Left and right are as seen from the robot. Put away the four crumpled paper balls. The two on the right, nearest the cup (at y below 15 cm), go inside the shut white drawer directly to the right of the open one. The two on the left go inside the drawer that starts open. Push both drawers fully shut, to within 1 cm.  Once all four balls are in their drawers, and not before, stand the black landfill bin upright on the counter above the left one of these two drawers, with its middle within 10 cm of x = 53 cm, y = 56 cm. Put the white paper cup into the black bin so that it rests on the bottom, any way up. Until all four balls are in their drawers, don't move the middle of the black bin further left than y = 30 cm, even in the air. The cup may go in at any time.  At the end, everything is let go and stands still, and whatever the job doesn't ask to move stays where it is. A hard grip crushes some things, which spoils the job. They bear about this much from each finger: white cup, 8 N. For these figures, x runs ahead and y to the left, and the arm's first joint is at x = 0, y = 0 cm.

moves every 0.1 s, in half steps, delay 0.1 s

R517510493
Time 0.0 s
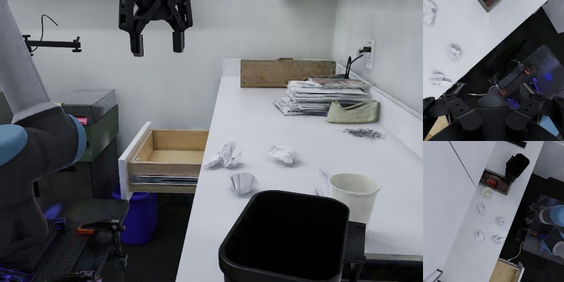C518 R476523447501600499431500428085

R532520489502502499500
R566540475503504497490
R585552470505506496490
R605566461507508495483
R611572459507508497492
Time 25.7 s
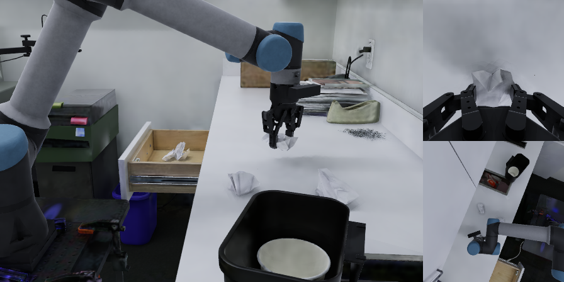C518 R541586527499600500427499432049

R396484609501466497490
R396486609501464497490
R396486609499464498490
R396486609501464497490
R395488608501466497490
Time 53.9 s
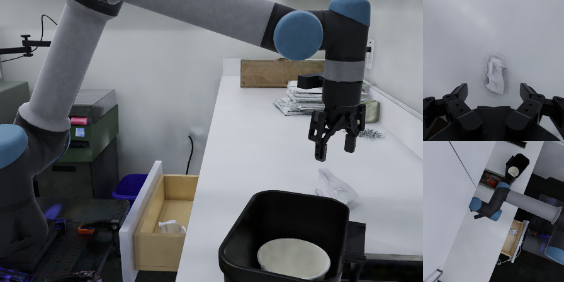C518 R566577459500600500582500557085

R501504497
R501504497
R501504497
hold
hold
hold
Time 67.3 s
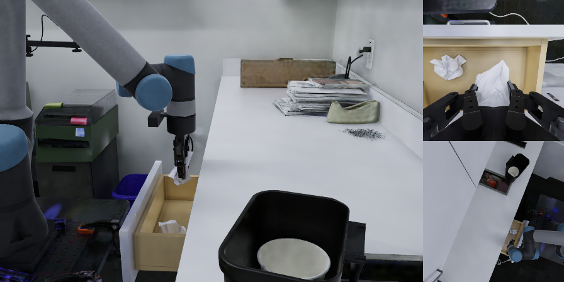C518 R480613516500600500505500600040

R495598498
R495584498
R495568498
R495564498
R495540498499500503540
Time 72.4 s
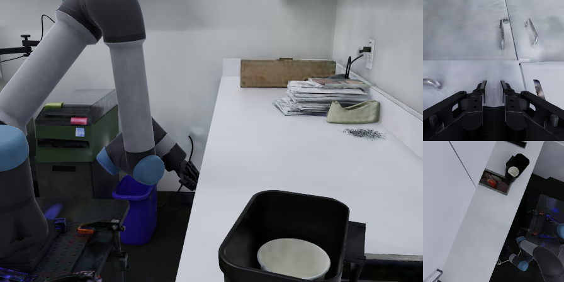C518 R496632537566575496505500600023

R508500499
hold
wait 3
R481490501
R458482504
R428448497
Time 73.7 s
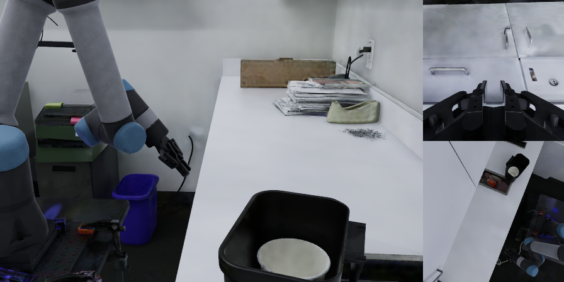C518 R481607529560580495509500600023

R508370413502508516500
R516382401502508516500
R530400382503506518500
R536414375502506516500
R545430367504506516500
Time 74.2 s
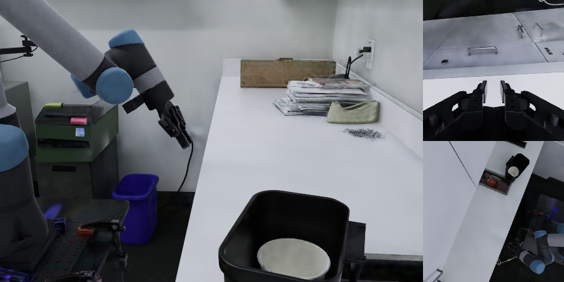C518 R485582506547588493514500599023

R549438366503508514500
R552444362502508514508
R552444362502506514508
R551444360502506516507
R551444360502506516500
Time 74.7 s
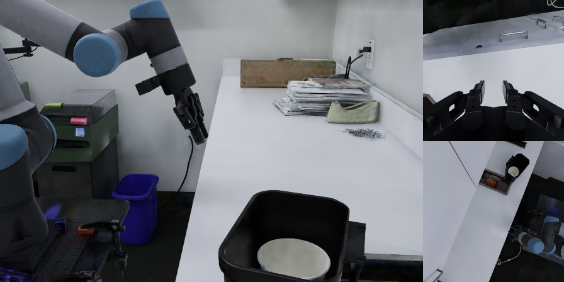C518 R497570474535593493519500598031

R550446363502506514500
R550446363502506514500
R552446362502506514511
R551446360502508516511
R551450360502508516511
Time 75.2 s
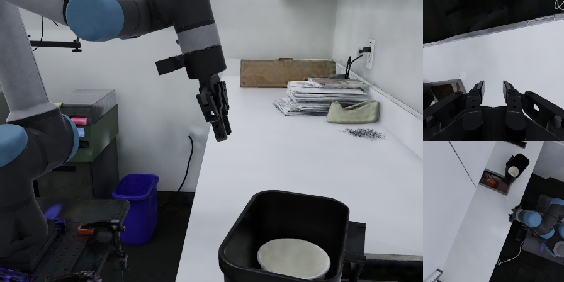C518 R508558443523597492524502597041

R549450361502508516500
R551456360502506516500
R552462358502506516500
R553472355502506516500
R553480355500506517500
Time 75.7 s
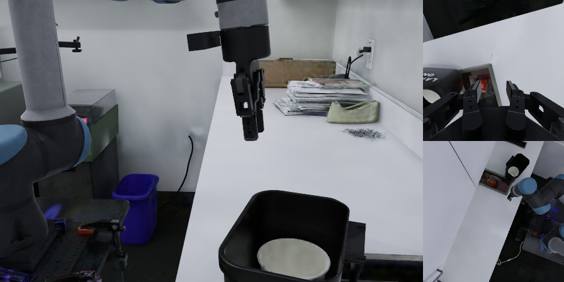C518 R520548411510599493530503595042

R550490359500506517500
R548496364502506516500
R539500394503506512500
R528502420501504508500
R513502462
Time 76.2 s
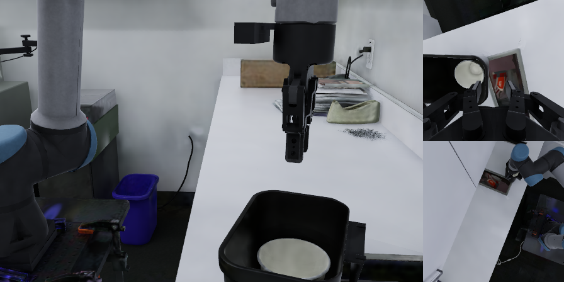C518 R530547384499600495533506594042

R506502483
hold
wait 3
R499516498
R499534498
R498554496
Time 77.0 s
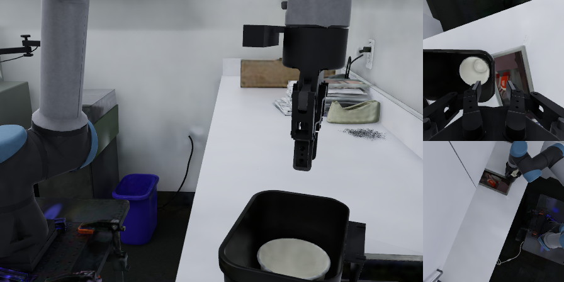C518 R531549381498600494533506594042

R498562496
R496560495
R497556497
R497550497
R497546497
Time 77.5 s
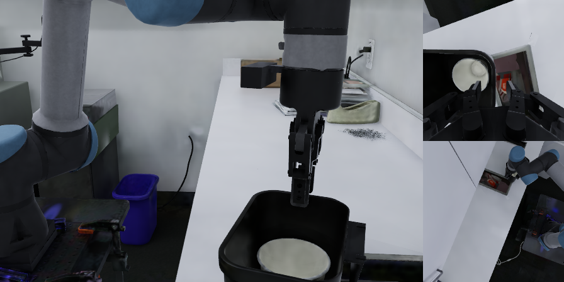C518 R531563380498600494533506594042

R497530499501502502460
R497516499501502502460
R498506501500502500460
R498504501500500500474
R498502501500500500489
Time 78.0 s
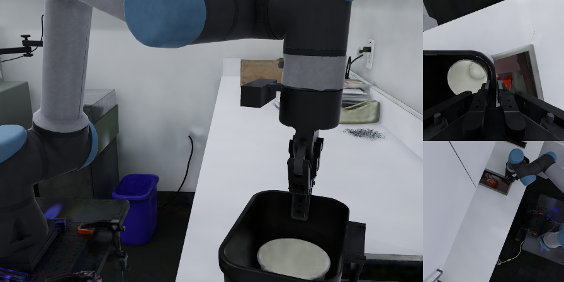C518 R530565380498600494534506594007

R498500501500500500493
R498502501500500500493
R498500501500500500493
hold
hold
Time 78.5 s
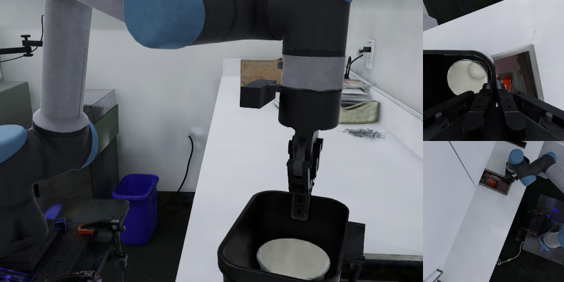C518 R530565380498600494534506594007

R498482501
R498464501
R497446529500496500493
R495438556500492500493
R493454604500486500493
R491476631499482498493
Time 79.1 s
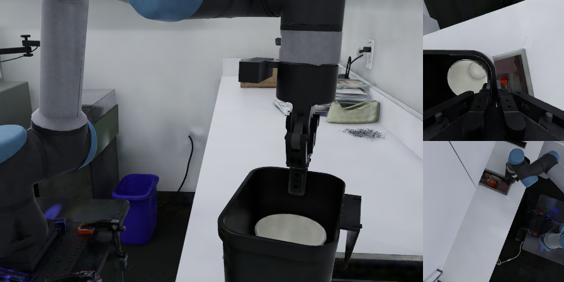C518 R529556389497600495530506595007

R489492653499480498493
R486492652499480498493
R487492654499480498493
R487492654499478498493
R487492654499478498493
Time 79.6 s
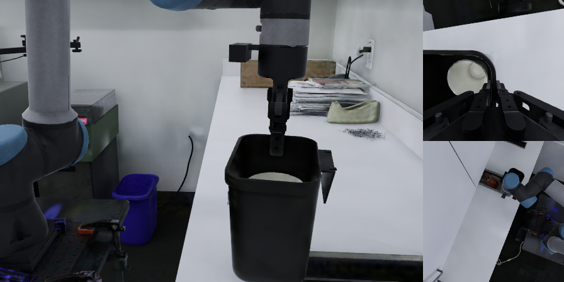C518 R526556424499600494514506599007

R486494652499478498493
R486494652499480498493
R487494654500480500493
R487494654500480500493
R485496655500480500493
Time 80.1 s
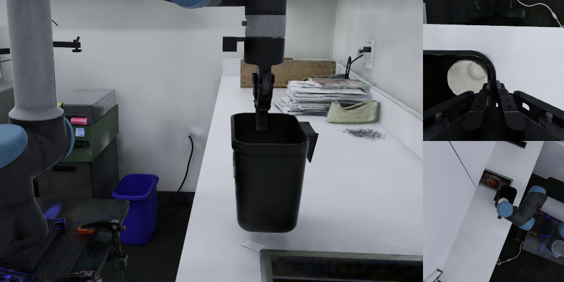C518 R524556458499600494498506600007

R486494652499480498493
R487494654499480498493
R488496652499478498493
R487496654500478500493
R486496652500478500493
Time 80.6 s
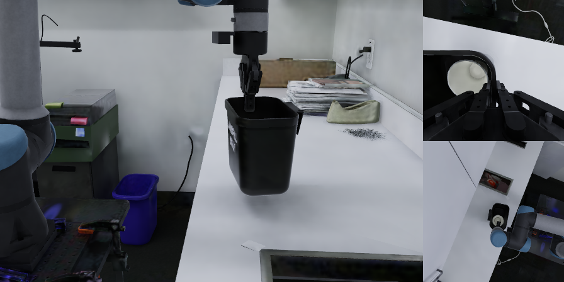C518 R520556493501600494481506598007

R487496654500480500493
R489498653499480498493
R489498653499480498493
R489498653500480500493
R487498654500480500493
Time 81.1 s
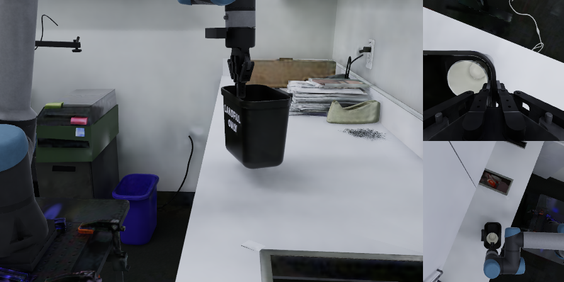C518 R517556528502600494466506594007

R488498656500480500493
R487498654500478500493
R487498654500478500493
R487498654500478500493
R485500655500480500493
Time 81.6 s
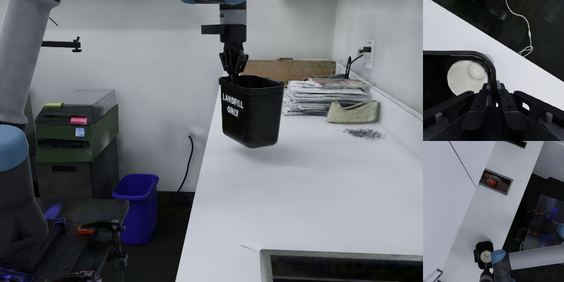C518 R515555563502600494451506587007

R487498654502480499493
R486498651502480499493
R487500648500480500493
R488514624500484500493
R491530599500486500493
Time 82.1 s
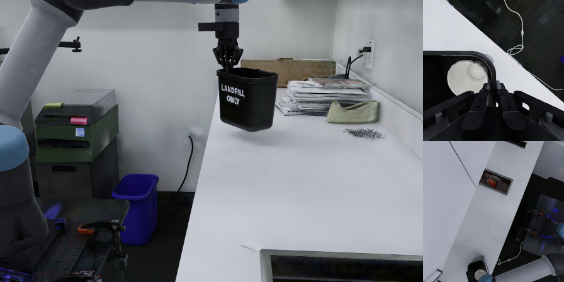C518 R512556596503600495438506578007

R493542552500492500493
R496546528
R499538507
R498528505
R499514503
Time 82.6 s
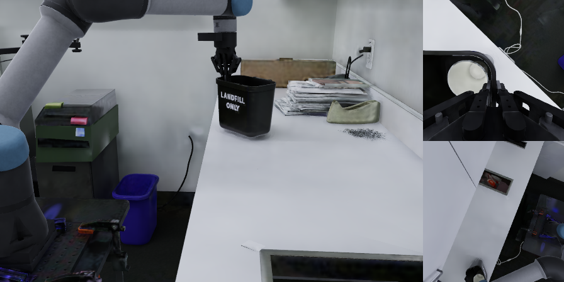C518 R511564603503600495436506576007

R496508502
hold
hold
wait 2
R499500503500500500528
R499500503500500500528
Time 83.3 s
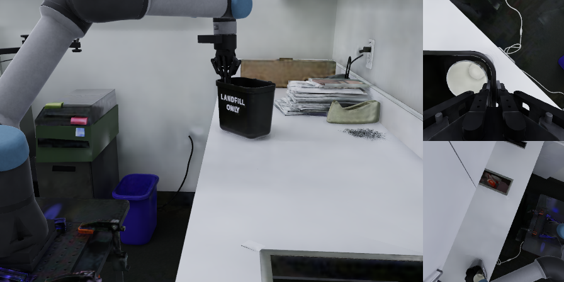C518 R511565603503600495436506576007

R499488503500500500528
R497478503500500500517
R497450503500500500531
R495428504500500500526
R474404493500500500540
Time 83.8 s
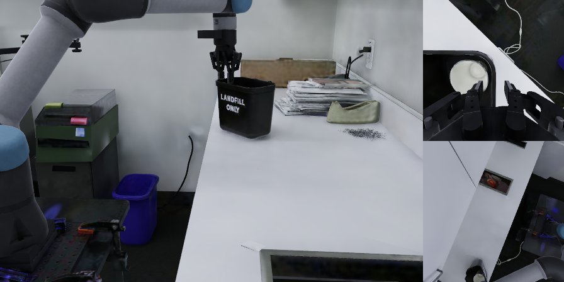C518 R511558603503600495436506576048

R453396480500500500537
R440422470501500497525
R445450471501500497513
R465480482
R484486493
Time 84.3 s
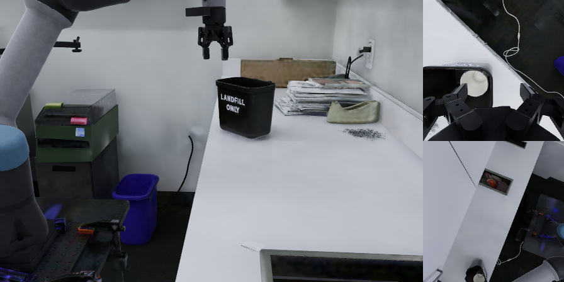C518 R501544598503600495436506576085

R498492501
R498492501
R498492501
R498492501
R498494501
R498496501
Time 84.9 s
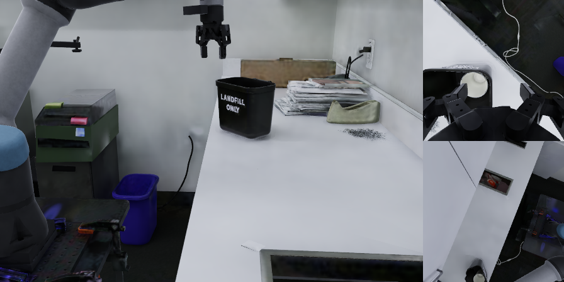C518 R500543598504600495436506576085

hold
hold
hold
hold
hold
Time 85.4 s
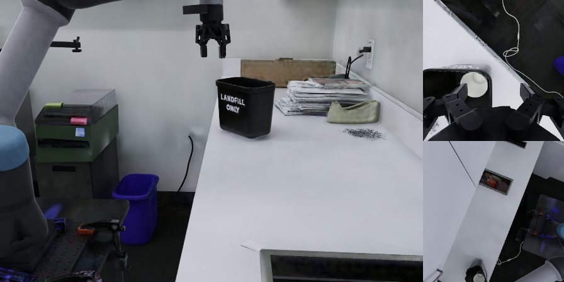C518 R500543598504600495436506576085

hold
hold
hold
hold
hold
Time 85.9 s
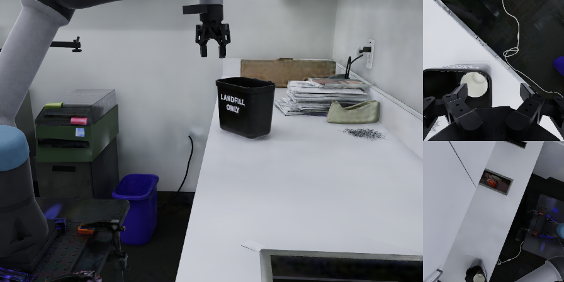C518 R500543598504600495436506576085

hold
hold
hold
hold
hold
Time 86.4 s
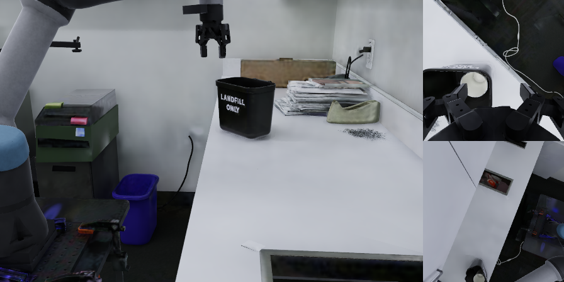C518 R500543598504600495436506576085

done
